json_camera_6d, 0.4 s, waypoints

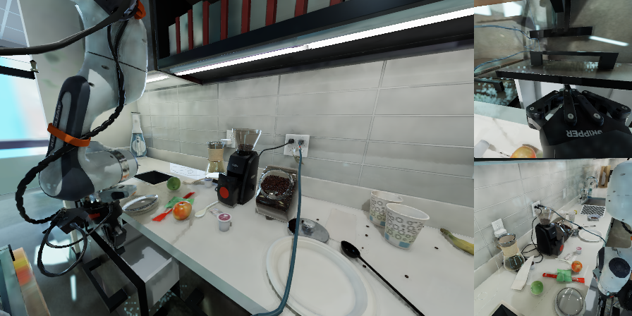R -376 297 482, 18 97 16, -84 6 54, 0. Camera 355, 4 -98 -21
{"arm": {"position": [-0.376, 0.297, 0.482], "rotation": [-0.513, 0.232, -0.826, -0.840, 0.064, 0.539], "gripper": 0.000}}

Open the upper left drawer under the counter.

{"arm": {"position": [-0.425, 0.313, 0.431], "rotation": [-0.526, 0.178, -0.831, -0.822, 0.142, 0.551], "gripper": 0.000}}
